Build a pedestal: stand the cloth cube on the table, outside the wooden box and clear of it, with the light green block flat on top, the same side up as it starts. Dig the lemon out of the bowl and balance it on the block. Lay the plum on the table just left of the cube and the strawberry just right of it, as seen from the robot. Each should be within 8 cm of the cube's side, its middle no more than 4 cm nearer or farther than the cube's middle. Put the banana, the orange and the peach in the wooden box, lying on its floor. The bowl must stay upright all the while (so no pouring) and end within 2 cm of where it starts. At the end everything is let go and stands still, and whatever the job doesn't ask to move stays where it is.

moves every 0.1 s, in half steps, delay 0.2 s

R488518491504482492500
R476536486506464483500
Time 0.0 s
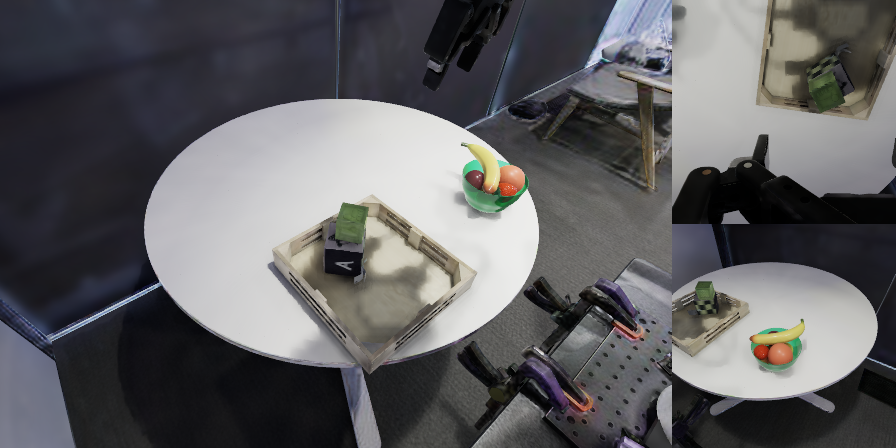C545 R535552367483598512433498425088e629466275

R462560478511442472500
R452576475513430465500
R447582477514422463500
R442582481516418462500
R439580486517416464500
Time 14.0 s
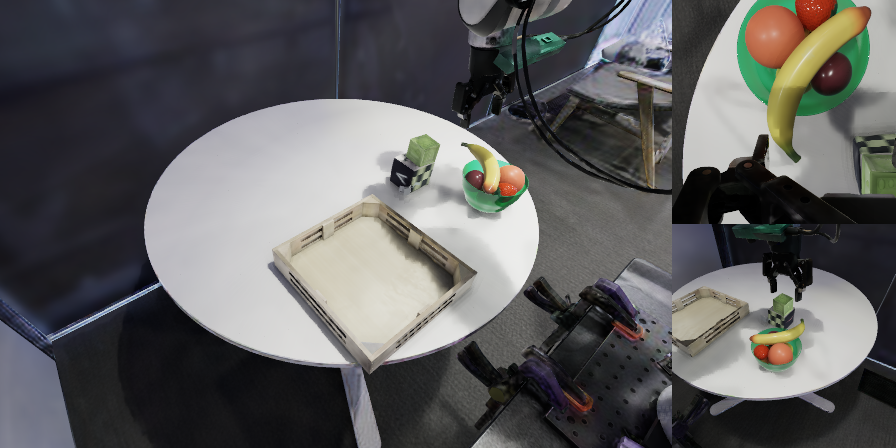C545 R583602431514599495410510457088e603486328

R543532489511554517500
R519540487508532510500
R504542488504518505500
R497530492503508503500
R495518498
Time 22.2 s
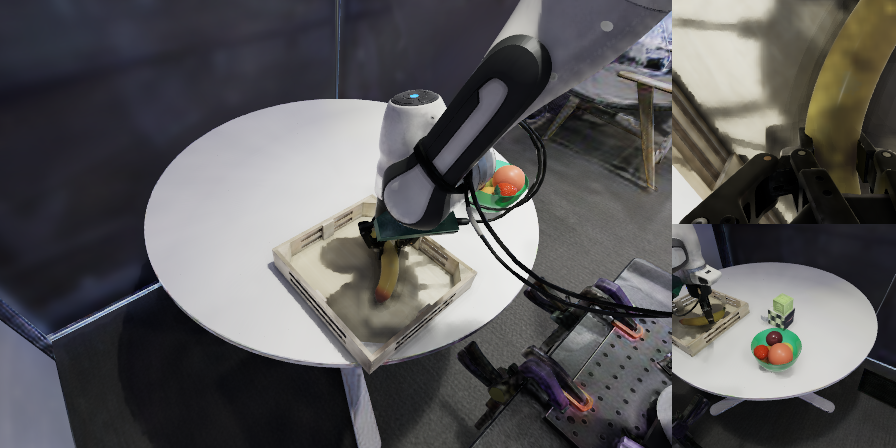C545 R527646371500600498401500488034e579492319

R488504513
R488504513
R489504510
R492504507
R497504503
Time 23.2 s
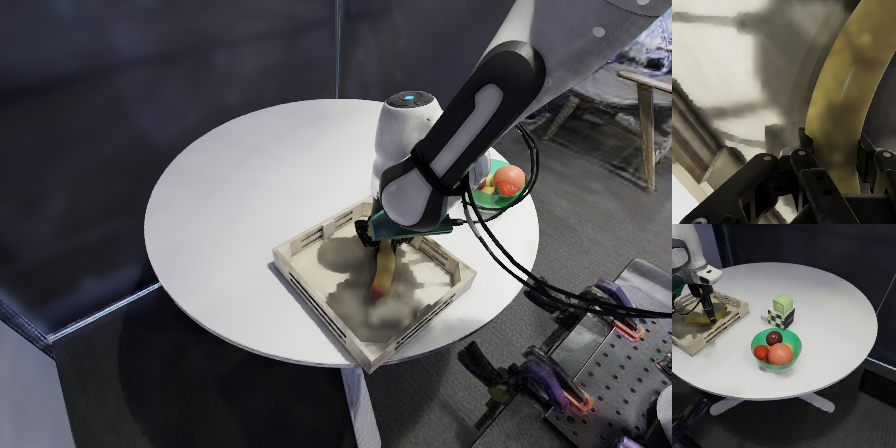C545 R525647372500600500401500489034e578494319

R500502500500500500533
R501500497499498498525
R499496498499498498516
R499492498500500500506
R502492499
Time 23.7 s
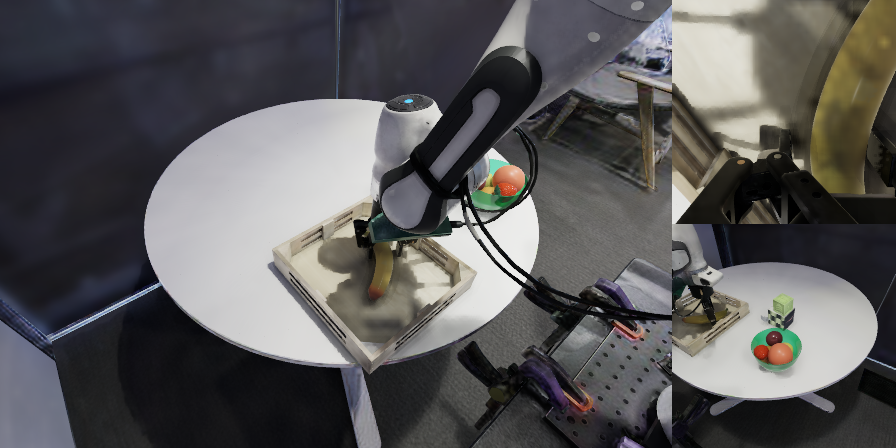C545 R525648372500600500401500489063e578494320

R504494499
R504494499
R504494499
R504494499
R504494499
R504494499
R505472496
R505452496
R509418497497494499500
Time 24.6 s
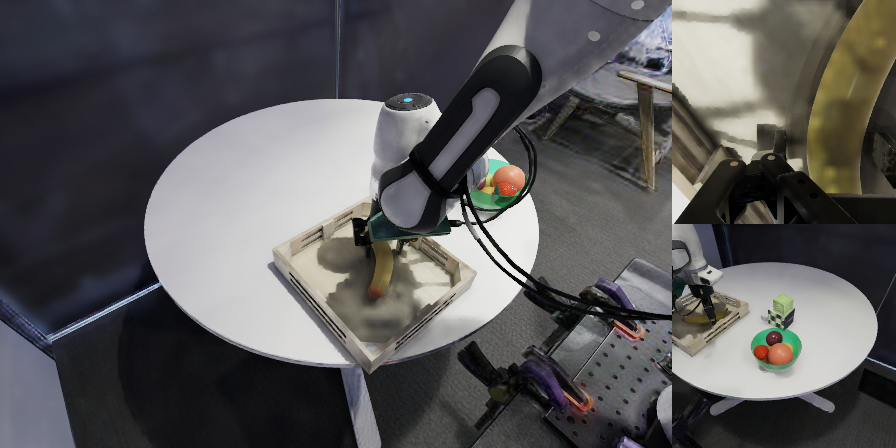C545 R524647373499600501401500489066e579493319

R513390495497488499500
R543372514496468500500
R573366535494450502500
R607380561494438502500
R626396577495434504500
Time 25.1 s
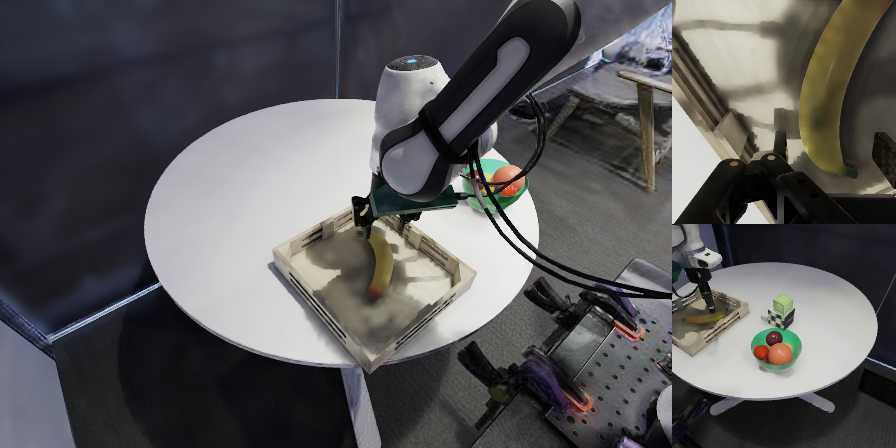C545 R526630376499600500402499478066e586486315

R632420581493432505500
R630436580493430505500
R621448581491430505500
R614454584492430507500
R608460590491430510500
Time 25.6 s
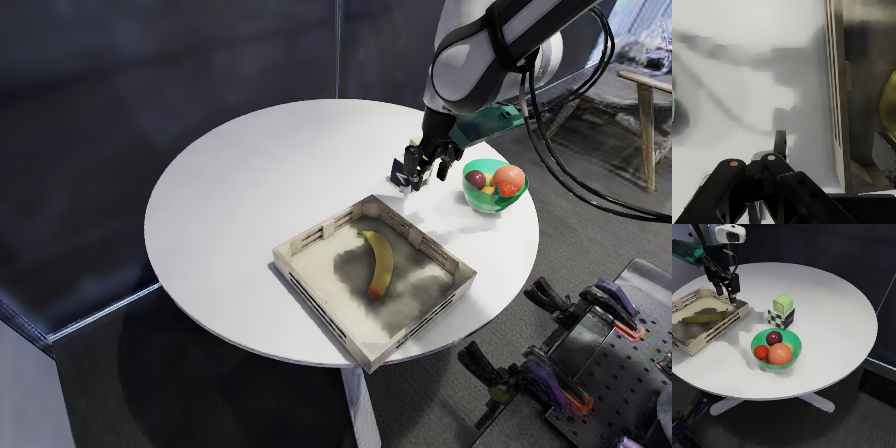C545 R552613395499600498419498442066e602478314

R606464597491430510500
R606474602491432510500
R603484607493434509500
R587502598493440509500
R574516590493448509500
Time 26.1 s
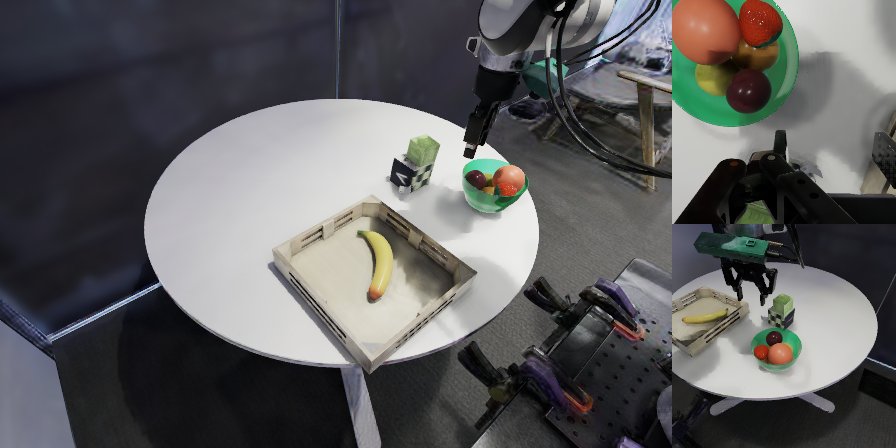C545 R574605410499600494446494416066e609477318

R541538564495460508500
R517552545494472507500
R494558525496482506500
R482556515496488506500
R480540516498492507500
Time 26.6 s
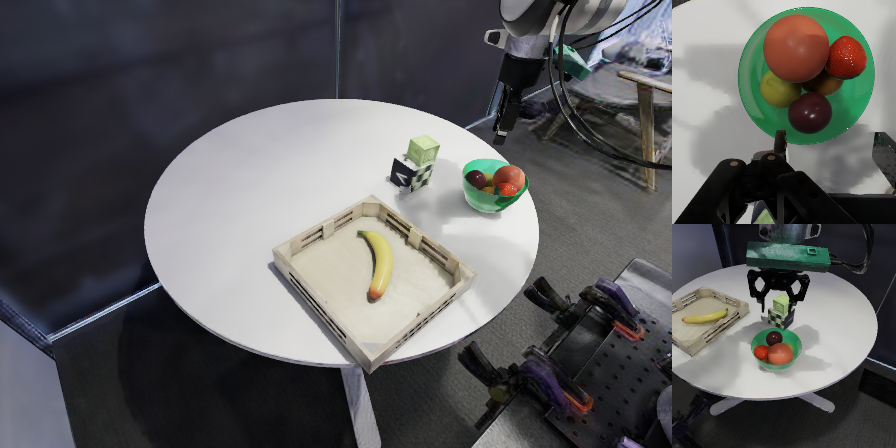C545 R589607421500600490470491405066e612481326

R481526518500494506500
R482516520503496508500
R482512520503496508500
R481512518503496508500
R481514518503496508500
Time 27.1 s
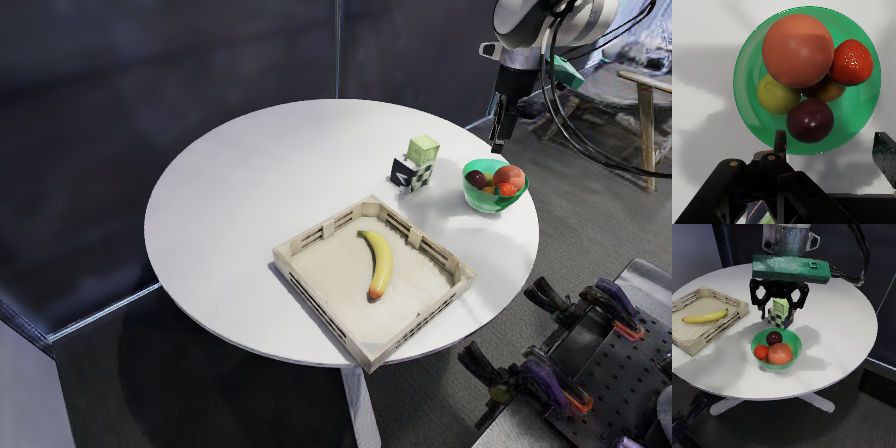C545 R589611421500599488471489405066e612483328

R485514516502498506500
R491512512
R496508508
R500502504
hold
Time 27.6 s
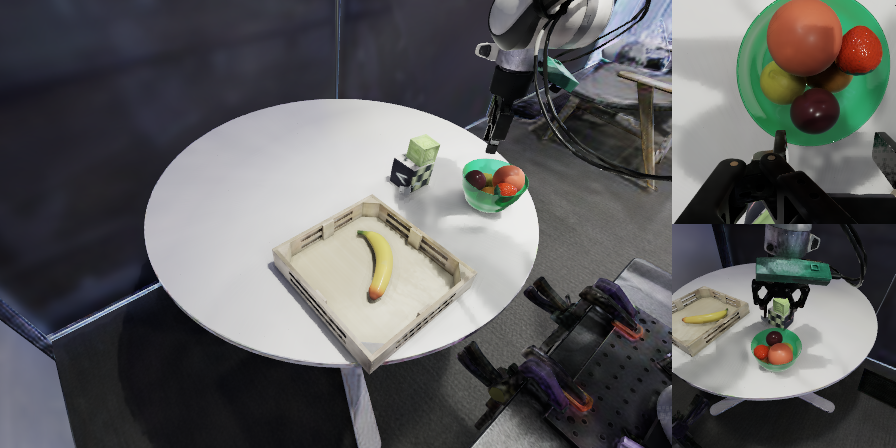C545 R587612423498599489473489404066e611484330

hold
R501496497
R500498496
R500498496
R500498496
R500498496
R500498496
R500498496
R500498496
R500498496
R500498496
R500498496
R502498495
R502498495
R497508486506494498500
R494518477510486498500
R494540477518478496500
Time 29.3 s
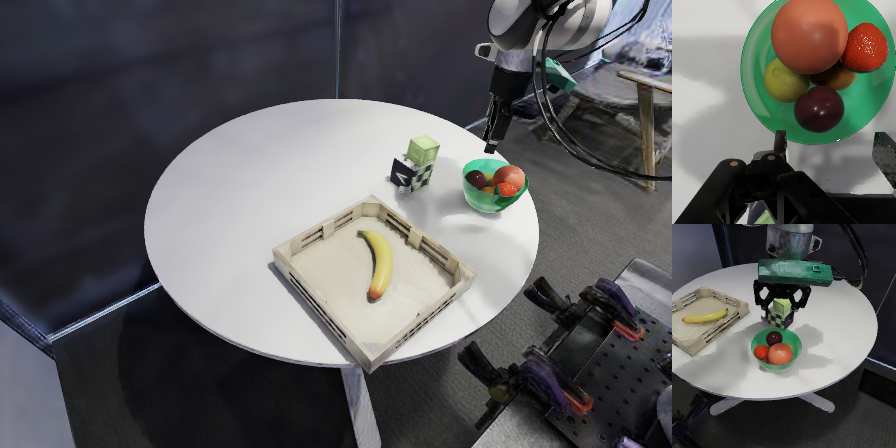C545 R587613423497599490473489404066e611485330

R496558478521472494500
R502570482517476494500
R505576490511484494500
R508578499507490495500
R507580508505492496500
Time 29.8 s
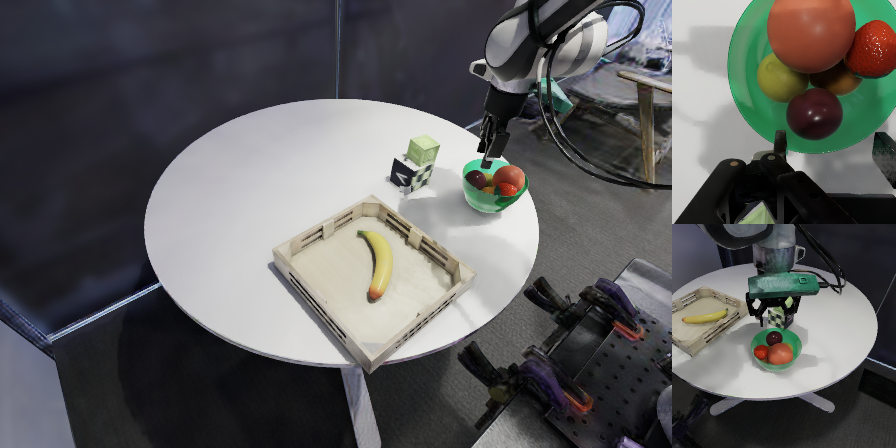C545 R585621419498600497483497401066e610485330

R505574513505494496500
R503566514503494497500
R501552515503496497500
R502542516503496497500
R500530517503496497500
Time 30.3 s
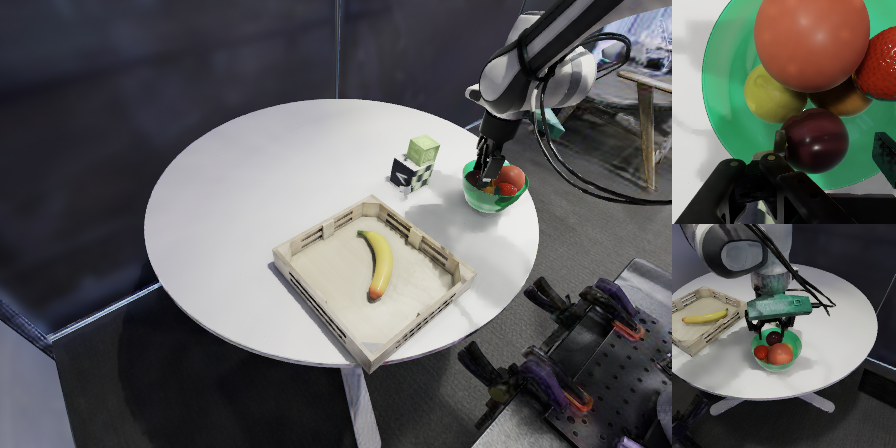C545 R586632418499600498485498401066e609488334

R498522518503496497500
R498516518503496497500
R499514520503496497500
R499512520503496497500
R499512520503496497500
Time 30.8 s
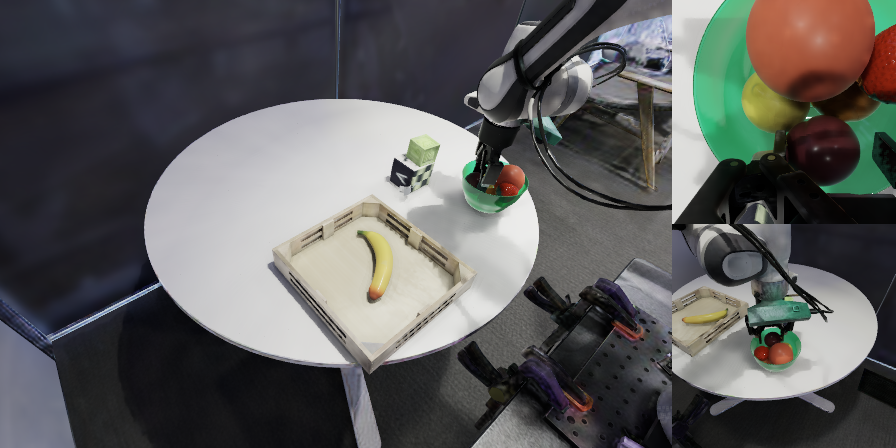C545 R586635417499600498485498401066e608490335

R498512518
R499510513
R501508508
R501502504
hold
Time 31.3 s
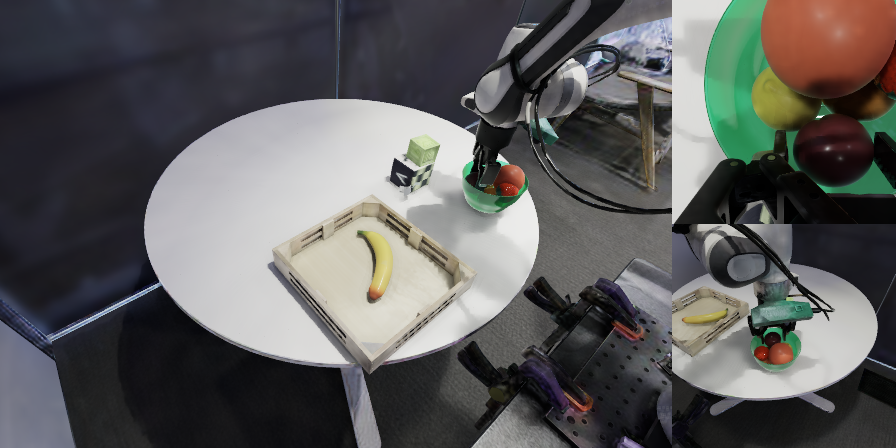C545 R585637420500600499487499401066e608492337

R504496499
R504496499
R503496497
R503496497
R501496497
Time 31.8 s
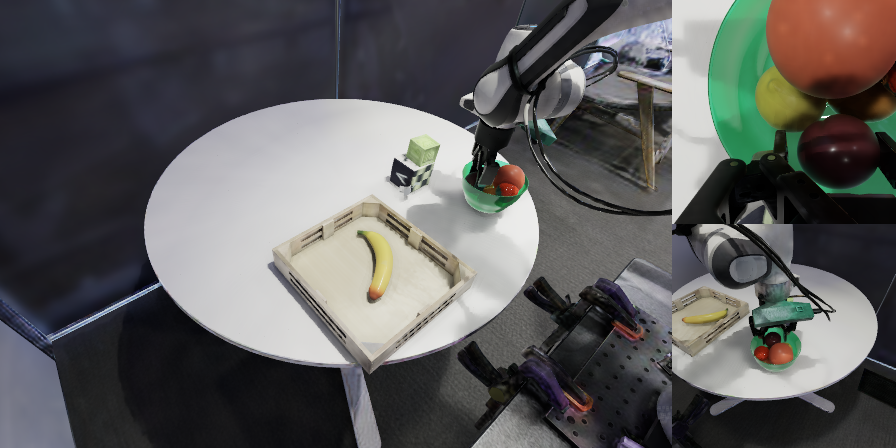C545 R585637420500600500487500401066e608492337

R501496497
R500496496
R500496496
R500496496
R500496496
R500496496
R500498496
R500498496
R502500495
R502500495
R502500495
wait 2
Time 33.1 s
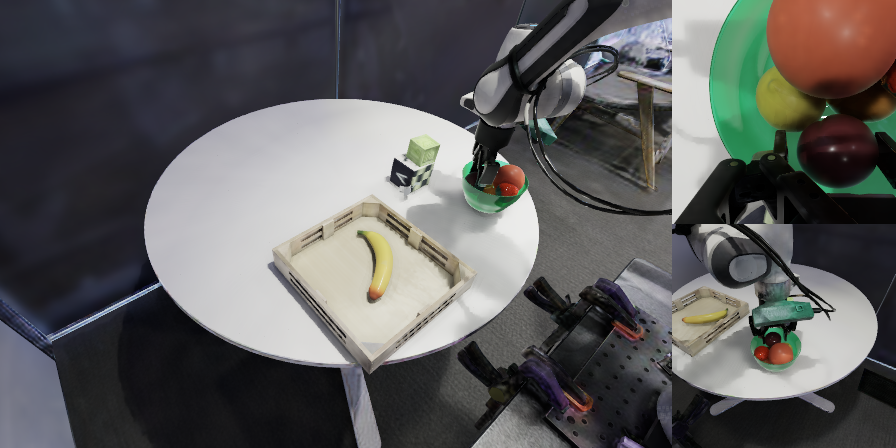C545 R585637420500600500486500401066e608492337

hold
hold
hold
R500500500500500500460
R500500500500500500460
R500500500500500500460
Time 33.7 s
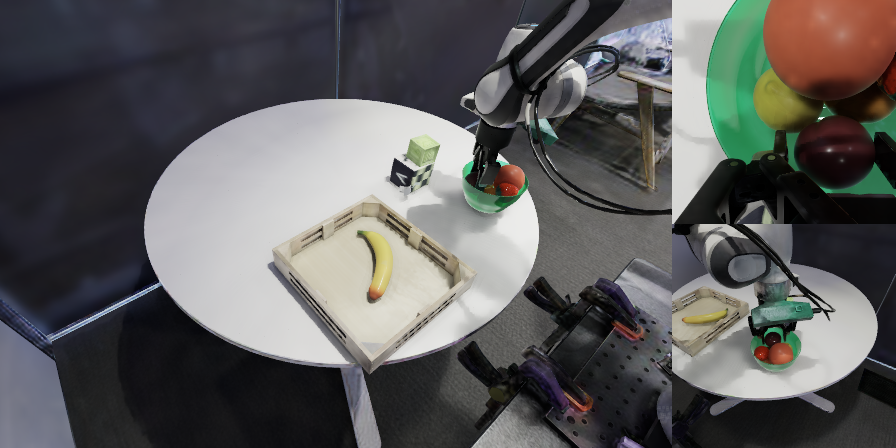C545 R586637420500600500486500401064e608492337

R500500500500500500460
R500500500500500500460
R500500500500500500460
R500500500500500500460
hold
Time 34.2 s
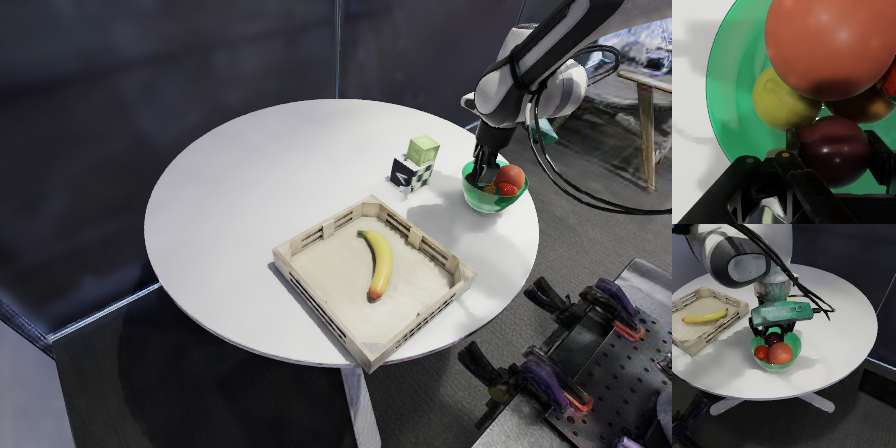C545 R586637420500600500486500401051e608491336

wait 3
R500478500
R498456501
R498416501500498500490
R499386496
R473362495498490501490
R447350494498484501490
R403368497498478501490
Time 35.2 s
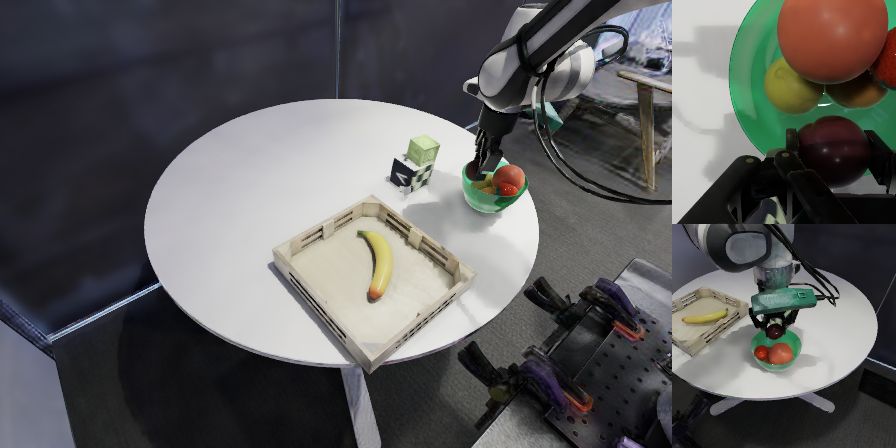C545 R585626421500600501487501401051e609487332

R367390504496474501490
R340430512496474500490
R329464520496474500490
R325508528496476500490
R325542534496476500490
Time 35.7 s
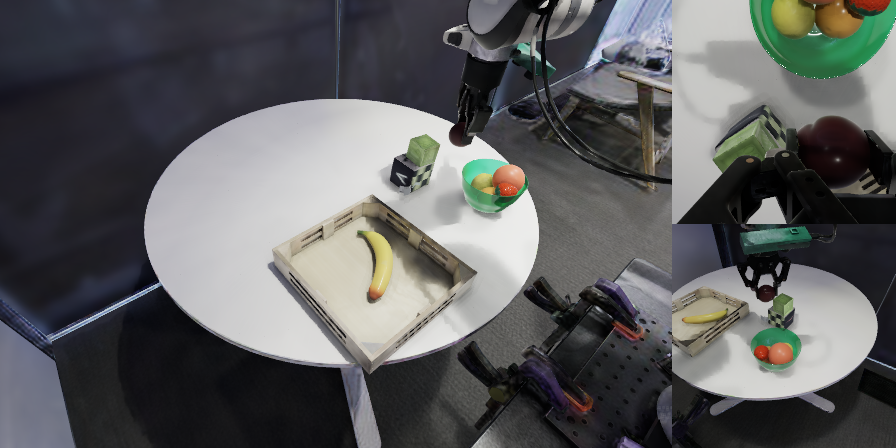C545 R566603420500600502500502400051e607481323

R345592538496478500490
R365630539496478500490
R409662536496480500490
R441680537496484501490
R464668535499490503490
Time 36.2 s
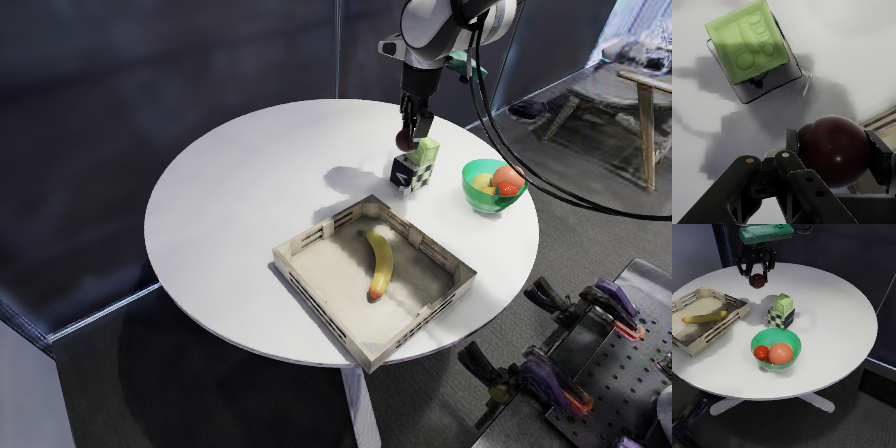C545 R539610421501600501516501401051e597490330

R476648532500492504490
R479614529500494504490
R481590528501494504490
R480566527502496506490
R481556524502496506490
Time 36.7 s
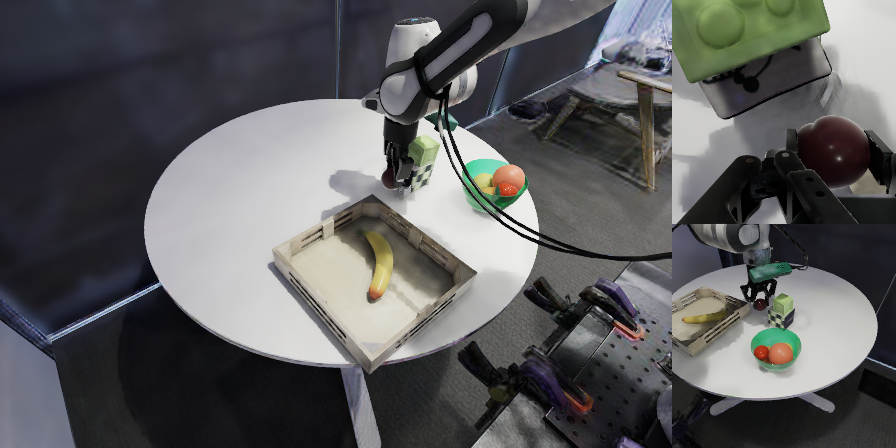C545 R535637422502600499520498402051e590506341

R484546521501496504490
R486542520
R486534520
R485528518501496504490
R487522517501496504490
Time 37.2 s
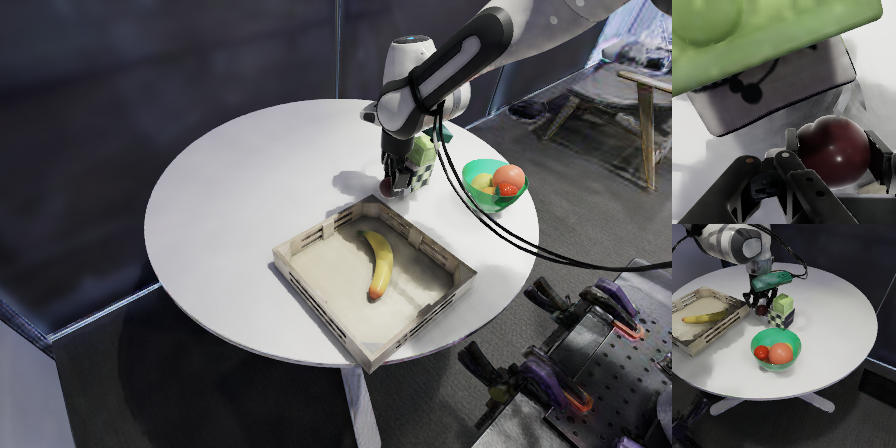C545 R534644423502600499520498402051e589511343

R487520517501496504490
R487518516
R488520515
R490520512
R493516509
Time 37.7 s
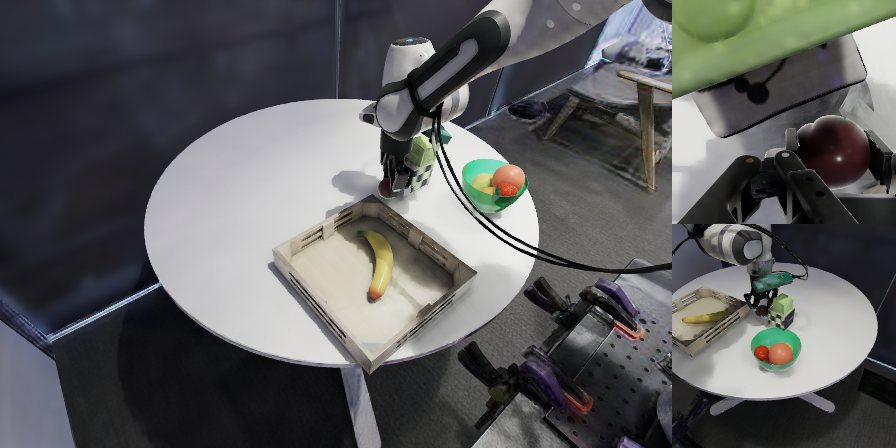C545 R534645424502600499520499402051e588512344

R495510504
R496510500
R499510496
R499510496
R499510496
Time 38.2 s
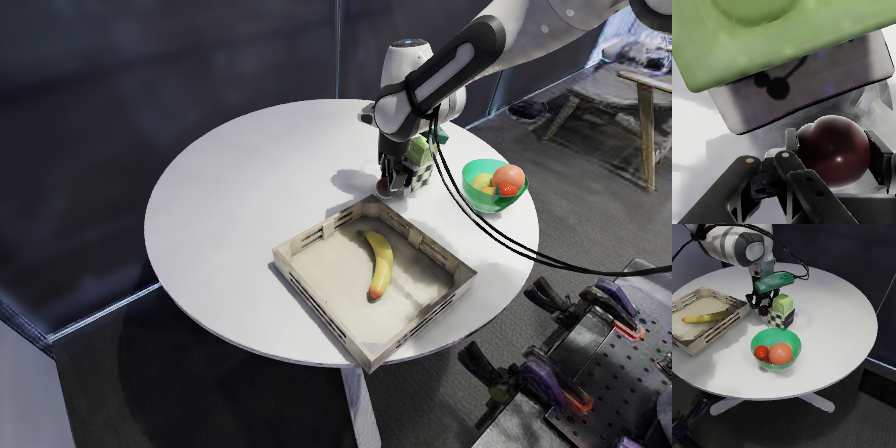C545 R533645426501600500522500402051e588514344

R499510496
R500510496498500501535
R500510494498500501535
R500510494498500501535
R499506496499502503528
R497496499501502502518
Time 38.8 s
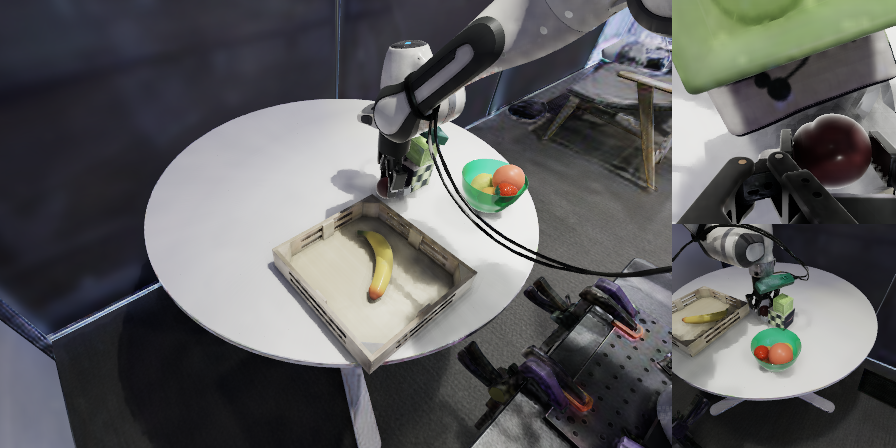C545 R533646426501600500522500402063e588514345

R496490501501502502509
R497488499
R499490498
R500492496
R502492493
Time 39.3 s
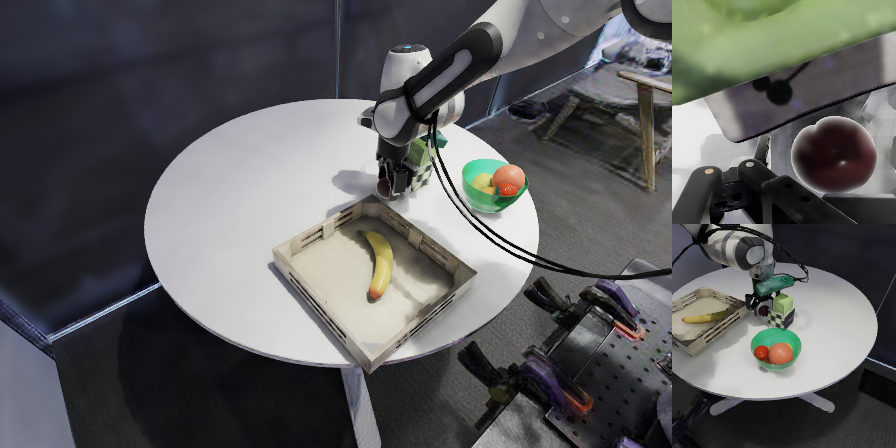C545 R533648426500600500522500402087e588515345

R502492493
R502494493
R504496492
R504474492
R505450492
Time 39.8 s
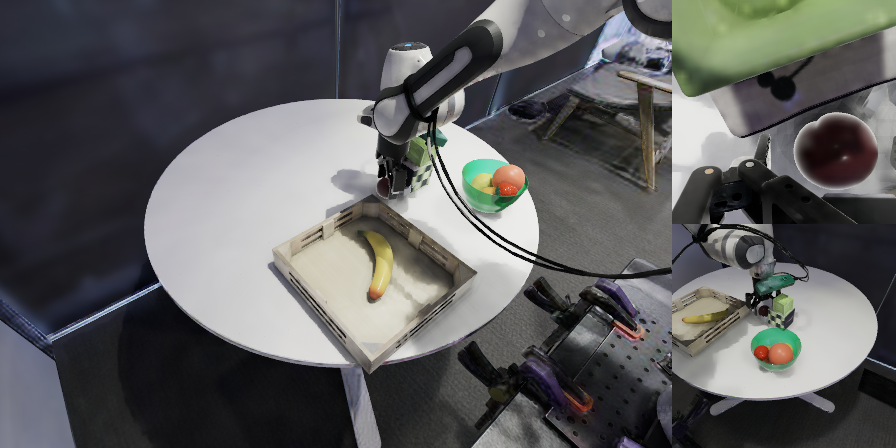C545 R532647426500600501521501402087e588514345

R505406492
R507372489
R510338486495500498500
R513318484494498496500
R560332484488496490500
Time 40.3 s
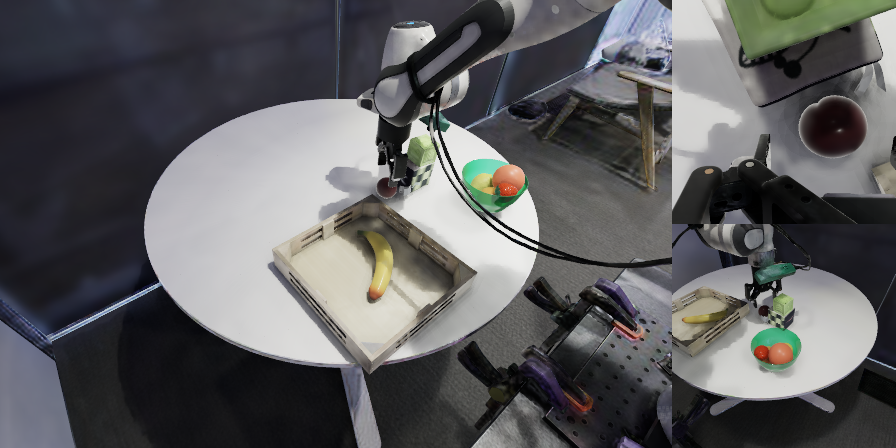C545 R531635427499600502521502402087e590508342

R604354487484494485500
R650394492480492480500
R676424497479490478500
R690450501480490475500
R694464501480490475500
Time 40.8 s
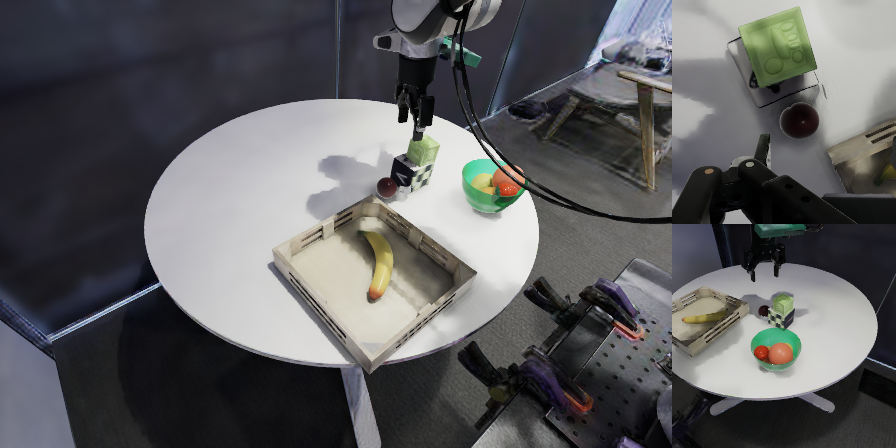C545 R547603427507599493523491403087e598494335

R695480499481488473500
R695492497481488473500
R672514492485488476500
R647530489485490478500
R603544486489490483500
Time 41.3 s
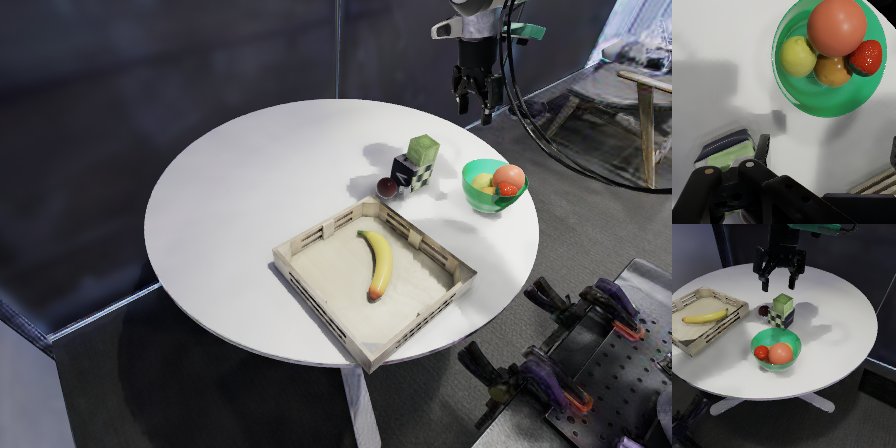C545 R583600427520596481525476406087e606490334

R569552485492492484500
R541550491496492489500
R527548499501494491500
R520534508504494492500
R516522515504496494500
